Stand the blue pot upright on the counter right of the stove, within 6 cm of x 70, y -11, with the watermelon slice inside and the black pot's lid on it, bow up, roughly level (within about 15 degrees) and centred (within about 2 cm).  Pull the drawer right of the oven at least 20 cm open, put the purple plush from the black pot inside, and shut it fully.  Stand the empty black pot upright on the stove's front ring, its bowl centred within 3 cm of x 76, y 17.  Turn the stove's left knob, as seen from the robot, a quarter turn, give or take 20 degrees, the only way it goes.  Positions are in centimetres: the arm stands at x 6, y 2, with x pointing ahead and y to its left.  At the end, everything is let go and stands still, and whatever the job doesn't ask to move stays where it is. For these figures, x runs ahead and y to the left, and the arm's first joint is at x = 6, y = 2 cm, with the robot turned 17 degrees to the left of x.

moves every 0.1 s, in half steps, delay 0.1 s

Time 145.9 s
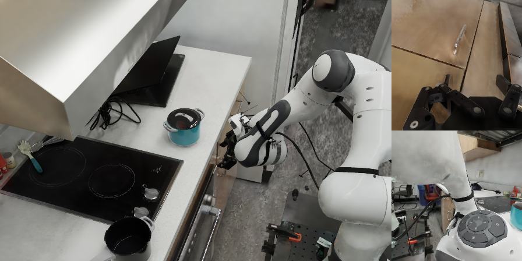C541 R522789537452583529486525404088e601653475

R622458375469530479500
R607438351458540470500
R569414328446550462500
R538392316440558454500
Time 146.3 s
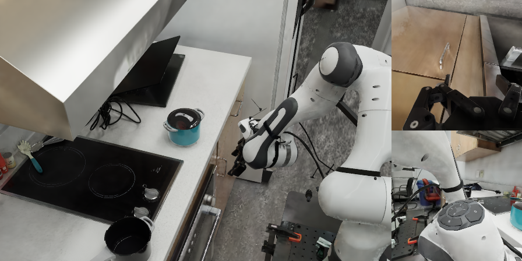C541 R532788523460589520477511403088e601642469

R512372314439562450500
R499360320442564450500
R496354328449564452500
R500358337453564454500
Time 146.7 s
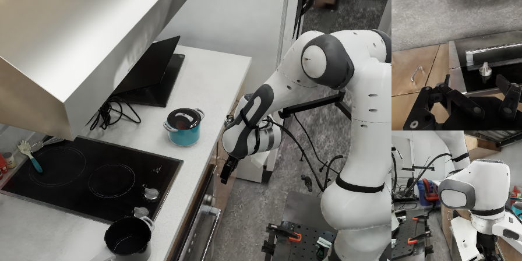C541 R526774498485599496454489412088e583621448

R508364343461562451500
R509370350469558451500
R500376358483556443500
R491380360495556439500
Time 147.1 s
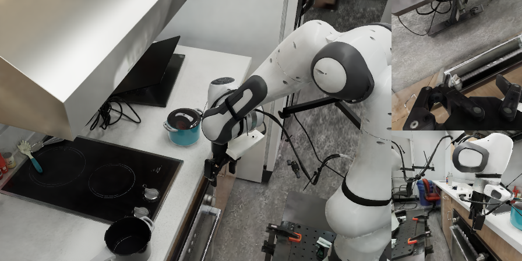C541 R521754474506597478429489430088e580610427

R471394367509560440500
R456408372517564443500
R439424379525574455500
R426436382528582465500
